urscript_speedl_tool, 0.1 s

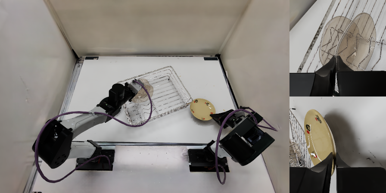R 405 809 343, -23 59 78, 47 77 -44, 4. L -72 696 467, 52 32 79, 69 39 -61, 3. Camera 855, -1 86 51, 100 1 0

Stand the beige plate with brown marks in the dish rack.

speedl(in_tool([0.004, 0.000, 0.001, 0.00, 0.00, 0.00]), a=5) # right
rq_move(255) # right
speedl(in_tool([-0.006, 0.003, -0.003, 0.00, 0.00, 0.00]), a=5) # left
rq_move(255) # left
